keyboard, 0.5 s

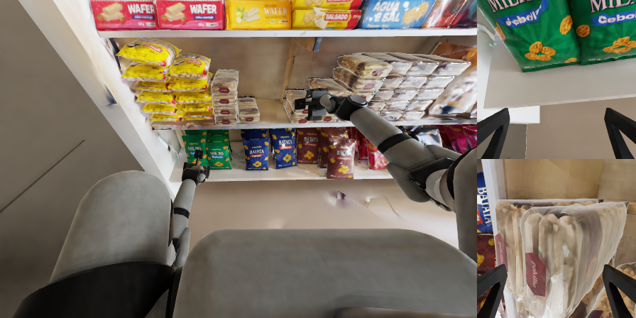R 334 323 662, -11 61 79, -6 -79 61, 89. L -232 621 527, -15 66 73, 97 24 -2, 89. Base. Camera 415, 0 72 70, 100 0 0

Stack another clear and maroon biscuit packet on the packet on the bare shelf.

R> d2 f10 w3
